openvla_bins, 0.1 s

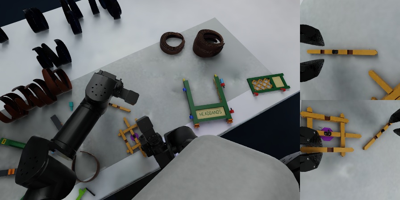R -23 161 827, -25 -7 97, 87 -47 19, 12. L -215 3 883, -24 29 93, -33 87 -36, 30. Camera 872, 0 -38 -93

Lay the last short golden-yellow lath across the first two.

128 129 130 128 128 128 0 128 128 128 128 128 128 83
